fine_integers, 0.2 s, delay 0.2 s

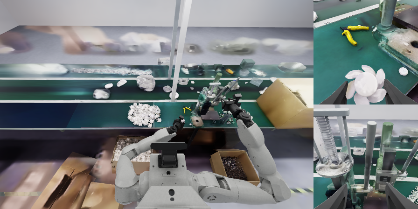R 517 -461 455, 98 5 -21, 5 -100 -1, 49. L 581 -208 70, 74 -55 -40, -60 -80 -1, 46. Camera -87 66 1126, 64 -2 -77, -2 -100 1
51733,-46096,45469,-24208,-547,-19460,4939,58078,-20820,7002,22500,-7524,14822,4578

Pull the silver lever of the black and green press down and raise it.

52032,-46663,48022,-24246,-674,-19446,4882,57696,-24680,7111,22232,-7723,14694,3955
